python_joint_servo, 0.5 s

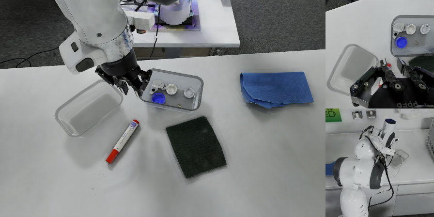R joints -6 9 -10 -114 10 121 -7, 560 -139 94, 0 10 -99, 26 96 10, 33. Camera 845 -60 552, -46 0 -89, 0 100 0
arm.servo_j([-0.110, 0.161, -0.181, -1.994, 0.175, 2.117, -0.125])
arm.gripper.move(0.033)

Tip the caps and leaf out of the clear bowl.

arm.servo_j([-0.115, 0.041, -0.180, -2.108, 0.195, 2.123, -0.177])
arm.gripper.move(0.034)
